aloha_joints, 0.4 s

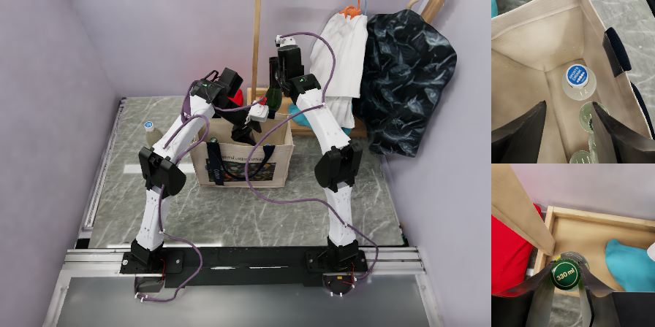R joints 20 128 135 -35 12 5, 584 -117 275, 88 13 -46, 14 -99 0, 27. L joints -32 128 140 -79 53 66, 347 -41 245, -22 -81 -55, -95 30 -7, 51. Camera -176 10 961, 51 -1 -86, -1 -100 1
[-0.561, 2.238, 2.446, -1.371, 0.928, 1.147, 0.59, 0.347, 2.230, 2.357, -0.615, 0.203, 0.091, 0.32]

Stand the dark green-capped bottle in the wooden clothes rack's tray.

[-0.563, 2.265, 2.452, -1.431, 0.999, 1.172, 0.59, 0.370, 2.279, 2.141, -0.418, 0.354, 0.194, 0.00]
